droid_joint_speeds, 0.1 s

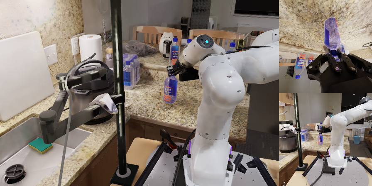R joints -79 69 81 -147 -127 150 60, 494 211 332, 58 44 -68, -60 80 1, 28. Camera -768 47 823, 87 24 -43, 27 -96 0

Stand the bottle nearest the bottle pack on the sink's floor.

[-0.01, 0.00, 0.00, -0.01, -0.03, -0.01, 0.02, 1.00]
